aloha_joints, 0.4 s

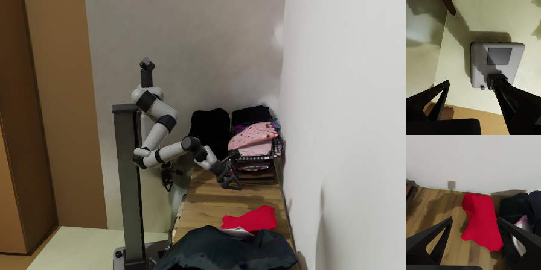R joints 37 45 81 -115 32 60 -49, 315 -630 234, 76 -18 -62, -23 -97 1, 89. L joints 49 26 5 -112 10 55 -2, 154 247 -222, 6 -1 -100, 0 -100 1, 89. Torso joints 699. Base. Camera -154 -1857 919, 24 91 -34, 97 -25 0
[0.851, 0.459, 0.083, -1.955, 0.178, 0.956, -0.027, 0.99, 0.647, 0.792, 1.414, -2.009, 0.563, 1.039, -0.857, 0.99, 0.699, 0.000, 0.000, 0.000]

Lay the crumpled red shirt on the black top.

[0.851, 0.459, 0.083, -1.955, 0.178, 0.956, -0.027, 0.99, 0.684, 0.928, 1.313, -1.757, 0.513, 0.775, -1.021, 0.99, 0.699, 0.000, 0.000, 0.000]
